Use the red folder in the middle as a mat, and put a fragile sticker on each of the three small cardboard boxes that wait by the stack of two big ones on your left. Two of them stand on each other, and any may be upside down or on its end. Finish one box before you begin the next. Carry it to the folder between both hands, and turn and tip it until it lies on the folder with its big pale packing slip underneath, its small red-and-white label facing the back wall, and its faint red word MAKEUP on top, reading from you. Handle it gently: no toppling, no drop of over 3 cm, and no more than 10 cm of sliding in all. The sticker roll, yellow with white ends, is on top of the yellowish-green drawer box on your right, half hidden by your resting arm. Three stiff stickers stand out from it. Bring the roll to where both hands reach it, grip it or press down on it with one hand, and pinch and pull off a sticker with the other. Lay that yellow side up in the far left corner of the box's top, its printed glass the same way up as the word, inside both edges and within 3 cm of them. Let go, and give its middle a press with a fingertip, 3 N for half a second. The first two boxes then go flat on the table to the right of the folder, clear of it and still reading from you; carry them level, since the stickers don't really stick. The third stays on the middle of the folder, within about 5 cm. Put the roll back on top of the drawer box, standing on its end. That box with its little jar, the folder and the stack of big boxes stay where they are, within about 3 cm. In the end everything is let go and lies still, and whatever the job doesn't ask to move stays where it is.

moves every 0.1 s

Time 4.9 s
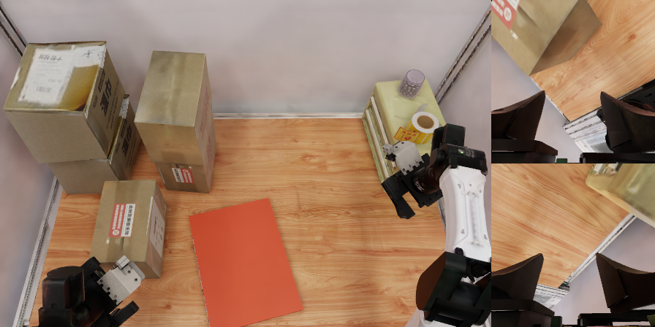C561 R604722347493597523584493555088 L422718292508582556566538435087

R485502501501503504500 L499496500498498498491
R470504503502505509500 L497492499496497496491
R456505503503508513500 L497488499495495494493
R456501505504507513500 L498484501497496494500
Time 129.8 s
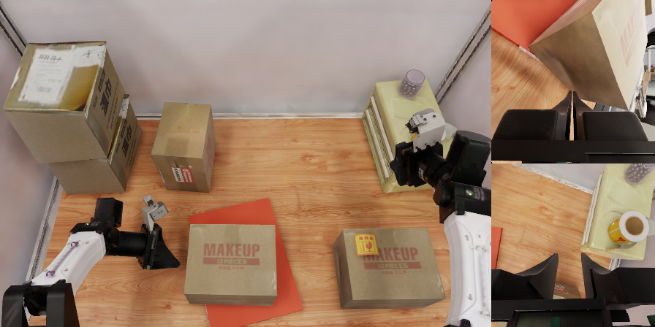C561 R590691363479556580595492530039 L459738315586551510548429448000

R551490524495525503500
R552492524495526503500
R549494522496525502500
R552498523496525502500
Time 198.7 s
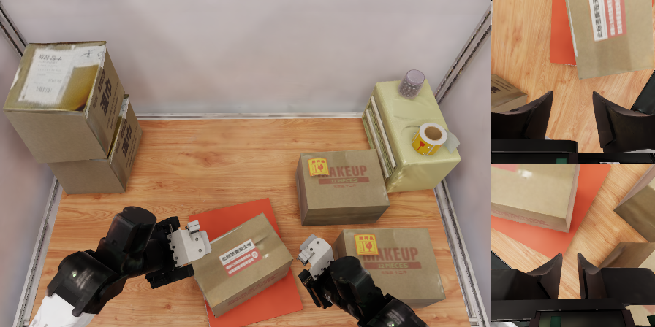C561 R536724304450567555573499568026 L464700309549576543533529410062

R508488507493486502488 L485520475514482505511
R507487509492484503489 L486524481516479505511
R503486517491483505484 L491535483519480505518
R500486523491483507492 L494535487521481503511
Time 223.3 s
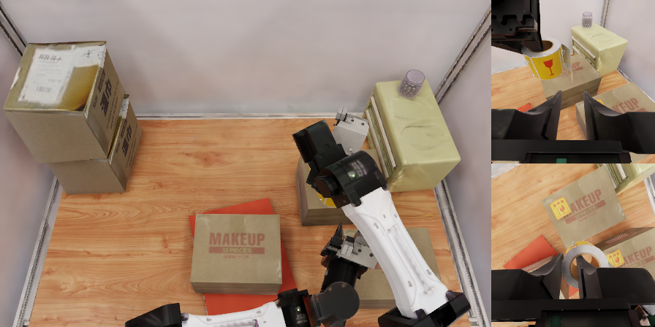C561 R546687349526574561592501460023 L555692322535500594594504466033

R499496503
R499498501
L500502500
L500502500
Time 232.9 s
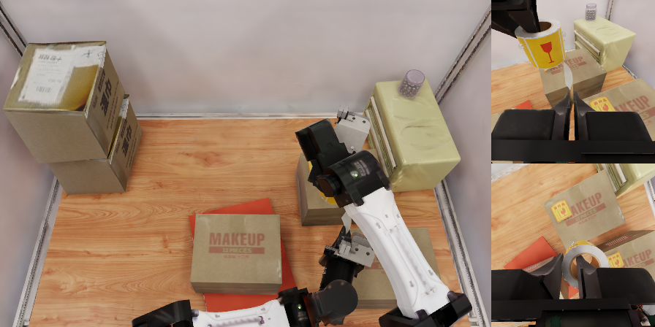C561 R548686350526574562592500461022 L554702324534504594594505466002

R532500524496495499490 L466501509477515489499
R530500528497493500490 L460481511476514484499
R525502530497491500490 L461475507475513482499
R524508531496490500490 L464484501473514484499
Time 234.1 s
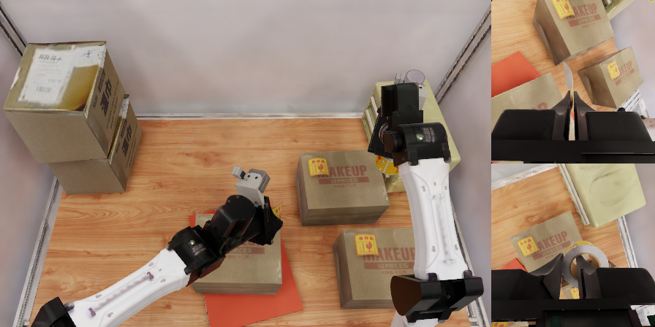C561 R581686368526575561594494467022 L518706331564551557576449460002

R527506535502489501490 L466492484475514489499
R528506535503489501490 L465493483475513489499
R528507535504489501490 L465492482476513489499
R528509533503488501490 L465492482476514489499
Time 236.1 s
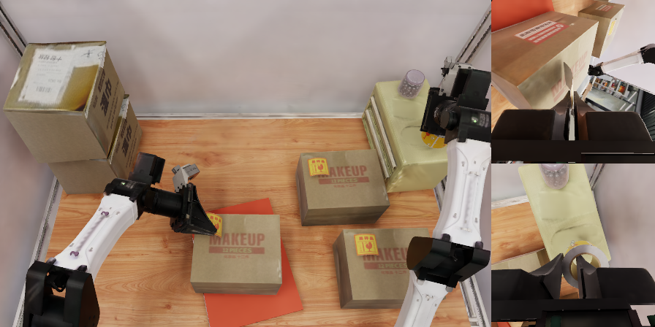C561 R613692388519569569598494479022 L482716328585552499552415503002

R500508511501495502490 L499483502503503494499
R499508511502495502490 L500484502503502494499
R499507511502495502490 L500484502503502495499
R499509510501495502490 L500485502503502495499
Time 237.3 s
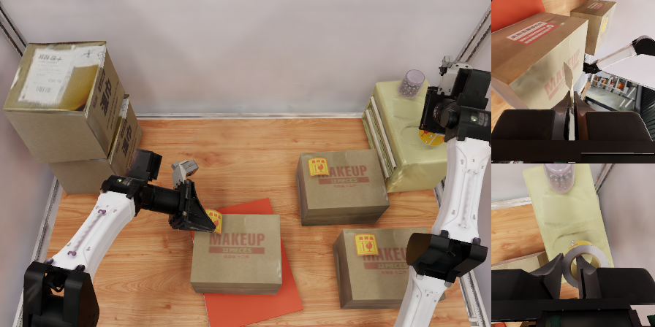C561 R613695392515569571599496483022 L482712329588548498548412500002

hold
hold
hold
R500505499499500500490 L500503500
R500512498497500501490 L499508501503499500499
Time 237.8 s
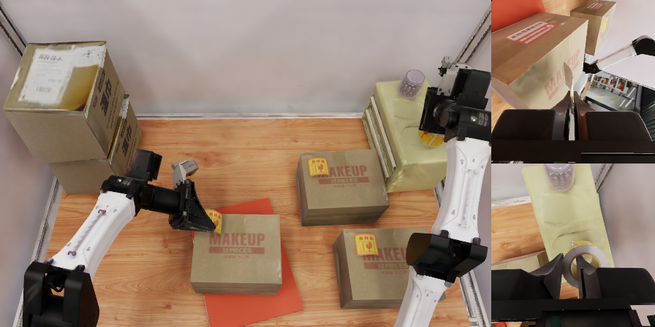C561 R613697391514571569599496483022 L482712329588548498548412500002

R500522497494500502490 L498512500
R500520497494500501490 L498516499
R501514500496500501490 L497515498501499501499
R501515501496500501490 L497512498
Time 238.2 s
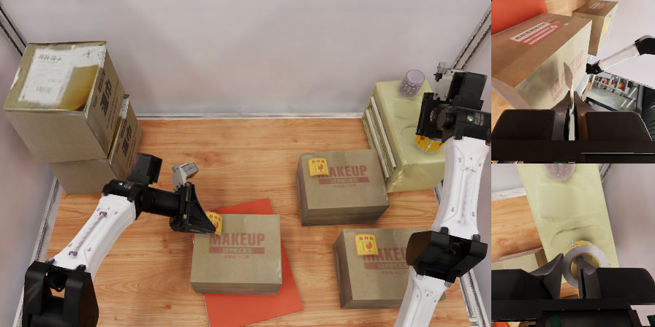C561 R613700391514573567599497483022 L482715329588548499548412499002

R501516502496500501490 L498509499500499501514
R501516502497500501490 L498508499500499501512
R501512500 L496509498499498503527
R500508499 L494511497498498505517
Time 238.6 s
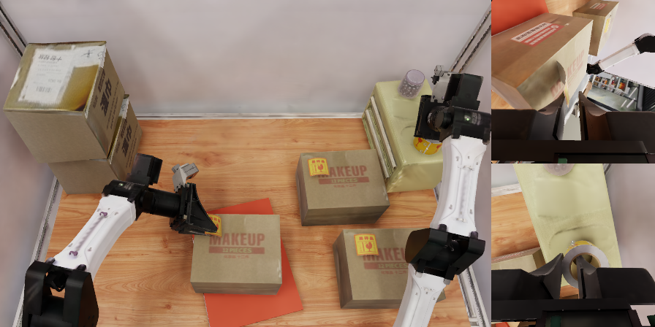C561 R613704391513575564599497484022 L482715329588548499548412499023

R500505499499500500514 L492513495497498514515
R500504499 L489515494497497522500
R501503500499500500516 L487512495498497529506
R501502501499500500505 L487507498500498532500
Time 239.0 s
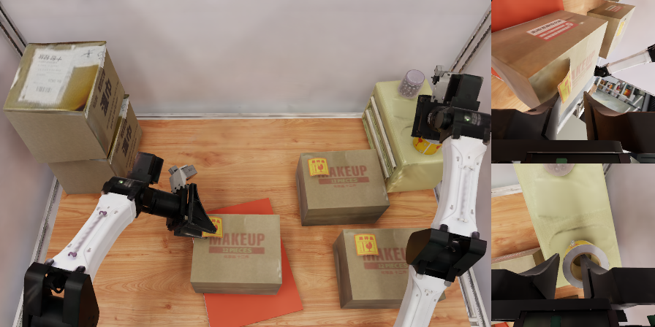C561 R613703391513575565599497484036 L480717328579561500561421503034

R501499500500500500500 L484506497500499534506
R500500499500500500500 L480508496500499535500
R499504494 L475512496499498536506
R498499491 L473516496498498537500
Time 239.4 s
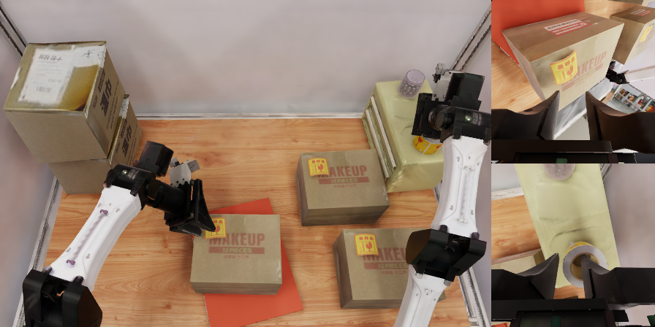C561 R613703392513574566599497484037 L477714328560580503580440499041

R496480484500500500500 L475517497497498535506
R494467476501500500500 L477519497496499533500
R494461473 L480519497495498528500
R494453471504500499500 L484509499496498521500
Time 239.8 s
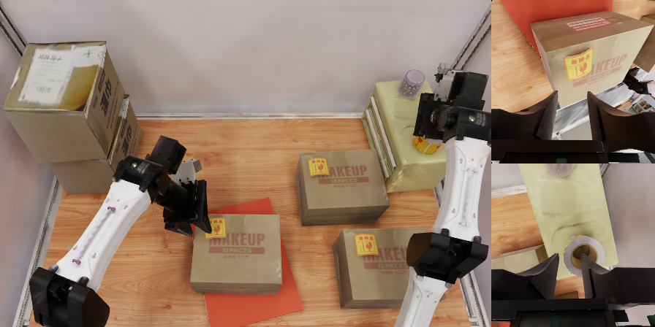C561 R612698388514574566599497483037 L474715327540592502592460498045

R494452471505500499500 L488498501497498514500
R496466476503500500500 L494498507503501516486
R497481483 L499505510508504520486
R498497490 L504513509510507525474
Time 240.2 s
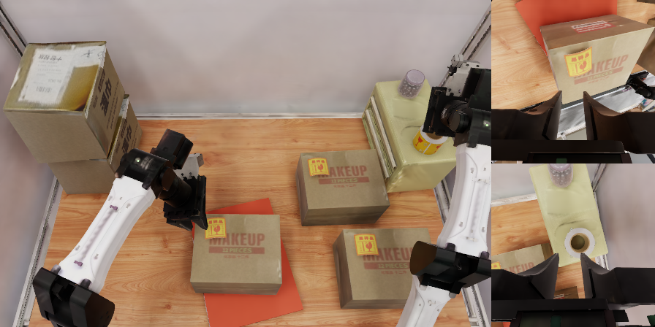C561 R612685383515569571598496483037 L474710329531595507595470493030

R498506493497500501500 L505517509511508527483
R498507495497499501500 L499516510509505522488
R499508496497499501500 L496514509507503518483
R499499497 L495512508506502514484
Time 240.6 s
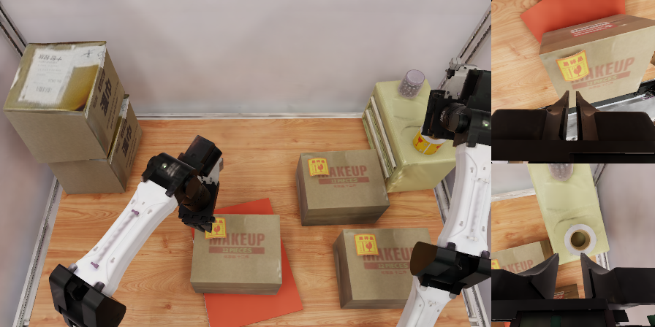C561 R612688382515571569598496483037 L478712329518598513597485482004

R499497498 L498511508505502513491
R499498498 L502511507505503512500
R499498498 L504511507505504512500
R500498498 L503512506504504511500
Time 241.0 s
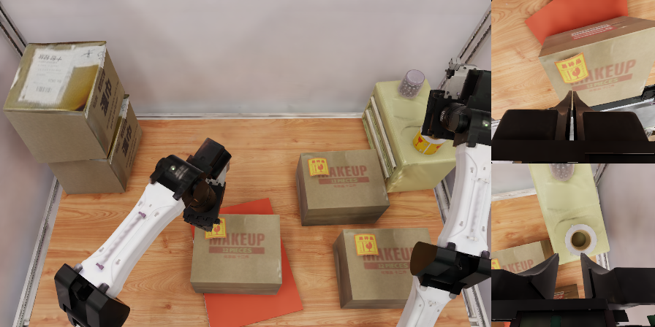C561 R611687382514571569599496484037 L480712329513598516597491478000

R500498498 L499511507503502510500
R500498498 L496511507502500509500
R500498498 L495510507502499508500
L494510506501499507500
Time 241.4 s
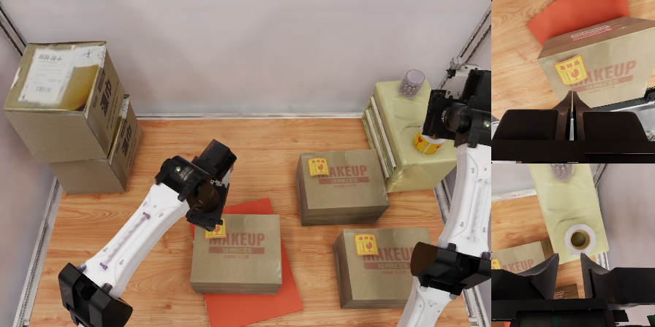C561 R612687382514570570599496484037 L480712329511598517597493476000

L495510506501499507500
L495510506501499507500
L496509505501500506500
L497506503501500504500
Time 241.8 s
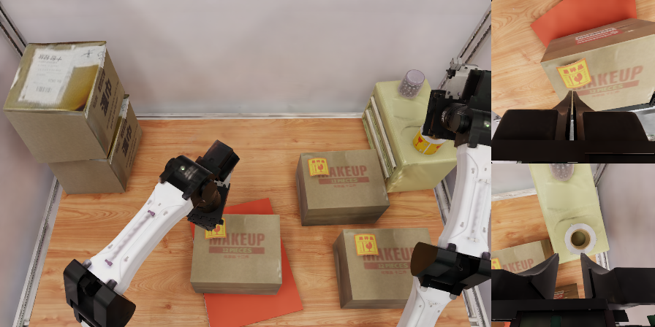C561 R612687382514571569599496484037 L480715331506598518597498477000

L498502502
hold
hold
hold
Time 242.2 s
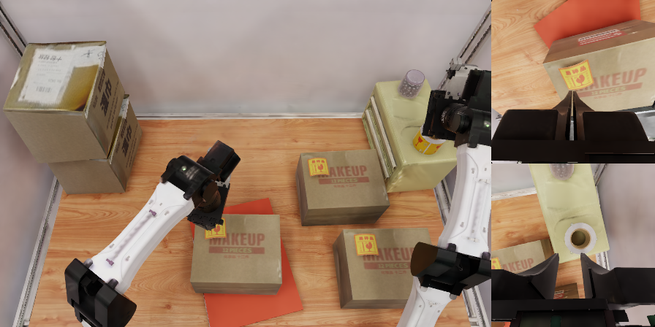C561 R611687382514571569599496484037 L479715331505598518597500477000

hold
L505506504
L509511508501500498500
L511514511
L511518510
L508519507
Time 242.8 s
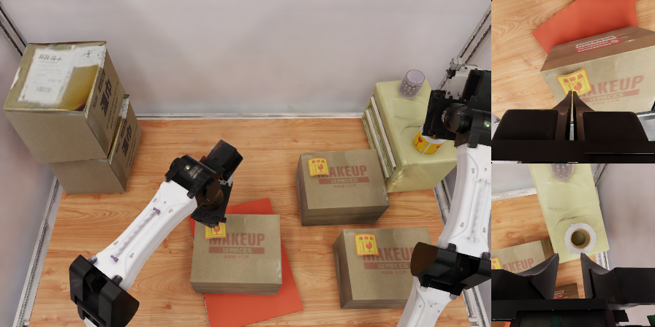C561 R611687382514571569599496484037 L481717334506598520597499476000

L506516504
L504515501
L503515501
L502516499
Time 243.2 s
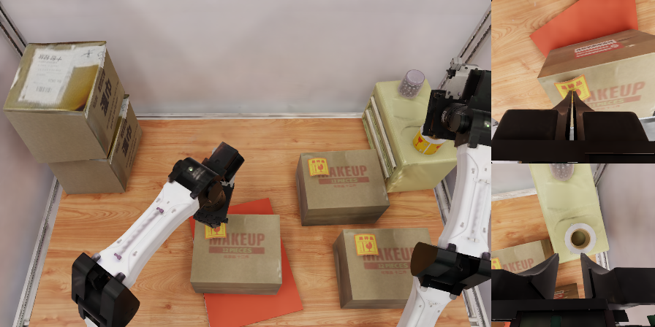C561 R611687382514571569599496484037 L481720334506598520597499476000

L501515499498500500500
L501514498
L501513498
L500512497
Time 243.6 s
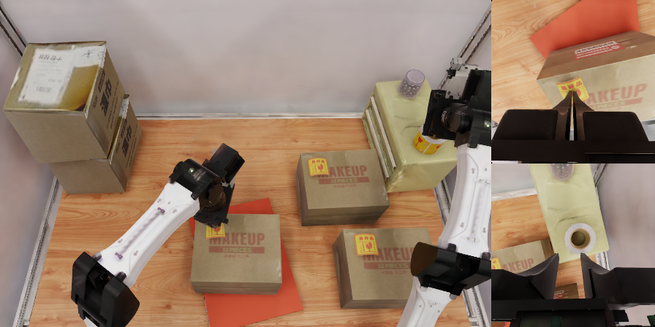C561 R611687382514571569599496484037 L482721335506598521597499476000

L500512495497500501500
L500512495497500501500
L500512495497500501500
L500512495497499501500
L500512495496499501500
L500512494496499501500
L500512494496499501500
L500512494496500501500
L500512495496500501500
L498497491494499502500
L496483487491499504500
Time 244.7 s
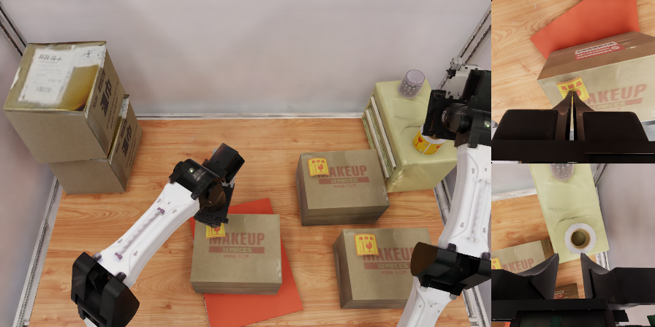C561 R611687382514571569599496484037 L481721335505598520597500476000

L496483487491499504500
R500499498501500500506 L499476492495500502514
R500497496501500500506 L500475495497501500507
R500493488501500500520 L487475493498501499530
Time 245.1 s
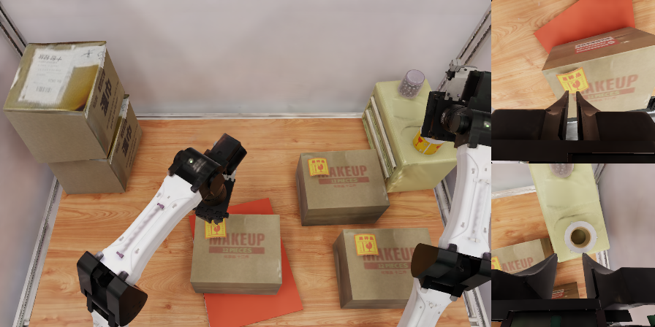C561 R611688381514572568599497484044 L482713335505598520597500476011

R500486481502500500516 L474478489499501499521
R499485482502499500512 L470487484497501500519
R499483481503499499517 L463482480498501499530
R499486484502499499516 L464477481500501497529
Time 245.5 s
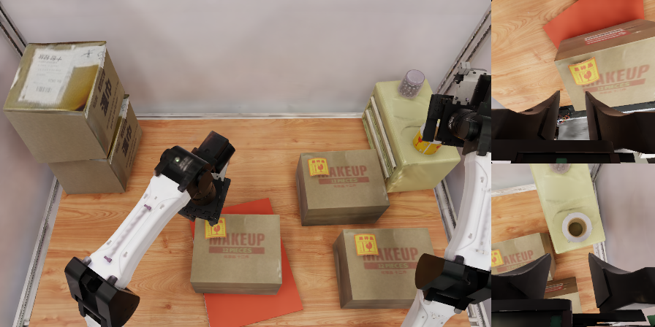C561 R612683375514571569598497483062 L476710333503598518597502475038

R498493484500499500511 L465480479499501498520
R499496489 L474484483
R499500489499499501514 L479488485499500498528
R498501490499499501514 L482492486498500498529
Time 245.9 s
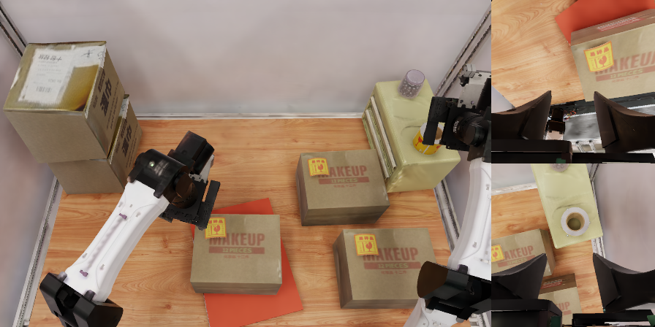C561 R612680371514570570599496483082 L467705329503598520597502474076

R498500491499500501510 L482493486498499498521
R498499492 L483490488499499497500
R498499493 L486490488499499497500
R498501492 L488491488499499497500
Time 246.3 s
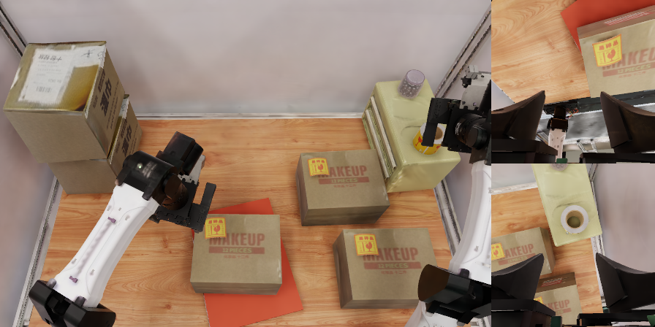C561 R612679369515570570599496483087 L463703328503598520597502475087

R499502492 L489493488498499498500
R499503492 L488494488498499498500
R498502493 L488494489498499498500
R498503493 L491495489498499497500
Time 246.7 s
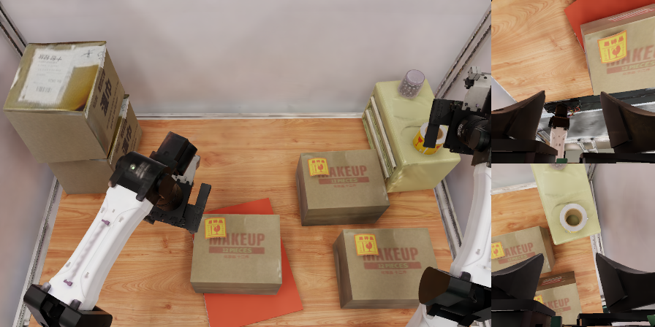C561 R612678368515569570598496483087 L460702327503598520597502476087

R498504495 L494495490499499497500
R498505495 L496496491499500497500
R498506496 L497497491
R497506496 L498497492
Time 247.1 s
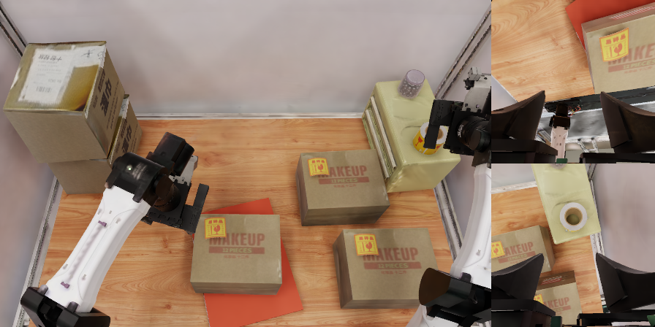C561 R612678368515570570598496483087 L459702327503598520597502475087

R498504497 L498497492499499497500
R498502498 L498496494
L499497497
hold
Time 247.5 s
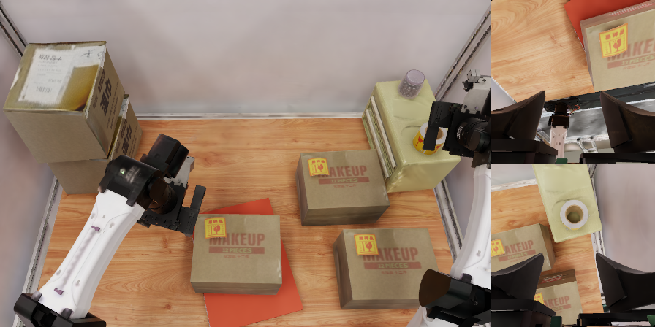C561 R612679367514571569599497483087 L459701325505598520597500476087

L501502499
L500502500
L500502500
hold
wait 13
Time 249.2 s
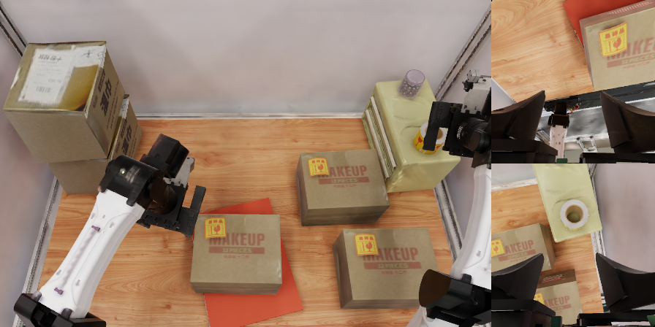C561 R612679367514571569599497483087 L459701325505598519597499476087

hold
hold
hold
hold
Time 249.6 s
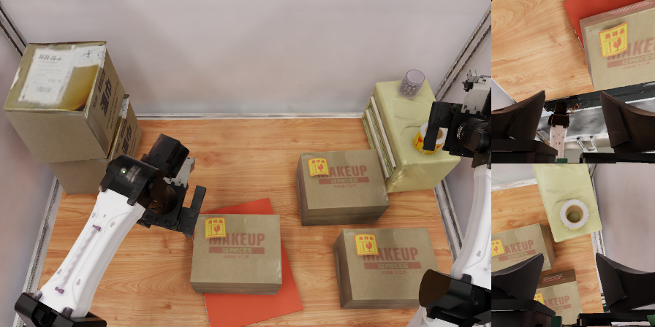C561 R612679367514571569599497483087 L459701325505598519597499476087

hold
hold
hold
hold
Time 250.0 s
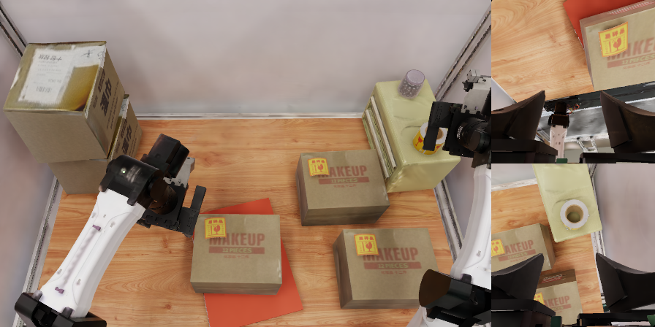C561 R612679367514571569599497483087 L459701325505598519597499476087

done
